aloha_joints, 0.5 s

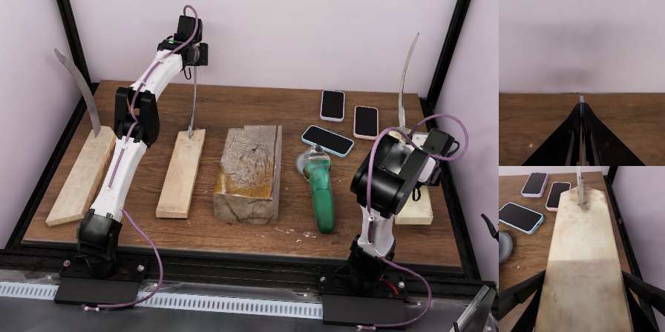R joints -34 76 34 -6 -22 -21, 313 -439 93, 72 -4 -69, -7 -100 -1, 84. L joints -13 152 153 -35 -11 -8, 683 178 182, 84 1 -55, 1 -100 0, 3. Camera -668 -92 1045, 71 5 -70, 8 -100 0
[-0.233, 2.660, 2.672, -0.612, -0.197, -0.145, 0.03, -0.592, 1.330, 0.591, -0.097, -0.383, -0.369, 0.95]

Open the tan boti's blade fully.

[-0.233, 2.655, 2.658, -0.651, -0.193, -0.163, 0.00, -0.588, 1.282, 0.645, -0.106, -0.394, -0.357, 0.49]
